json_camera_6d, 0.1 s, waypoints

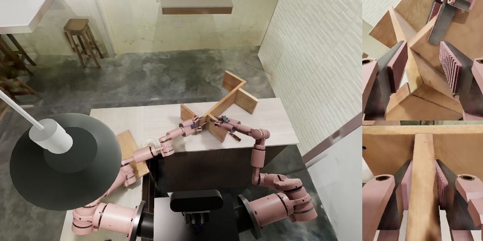R 218 -9 1308, -59 -25 77, 73 -58 37, 19. L 144 1 1258, 73 -30 62, 28 95 12, 35. Camera 1260, -1 -54 -84
{"right": {"position": [0.218, -0.009, 1.308], "rotation": [-0.351, -0.774, -0.527, 0.727, -0.580, 0.367], "gripper": 0.019}, "left": {"position": [0.144, 0.001, 1.258], "rotation": [0.627, -0.087, -0.774, 0.283, 0.951, 0.122], "gripper": 0.035}}

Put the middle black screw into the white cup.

{"right": {"position": [0.218, -0.009, 1.308], "rotation": [-0.353, -0.770, -0.532, 0.726, -0.584, 0.363], "gripper": 0.013}, "left": {"position": [0.144, 0.002, 1.260], "rotation": [0.629, -0.085, -0.773, 0.278, 0.953, 0.121], "gripper": 0.036}}
